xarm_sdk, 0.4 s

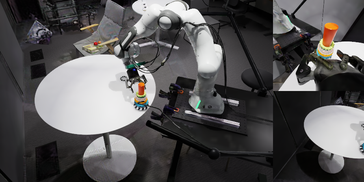R 401 53 102, -56 62 -54, 75 67 -1, 88. Camera 82 1045 1045, 24 -70 -67, -95 -32 0
arm.set_servo_cartesian([401.0, 53.5, 101.8, -179.5, -57.1, 131.4])
arm.set_gripper_position(849)

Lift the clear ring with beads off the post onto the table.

arm.set_servo_cartesian([395.5, 61.7, 96.2, -179.2, -57.1, 131.3])
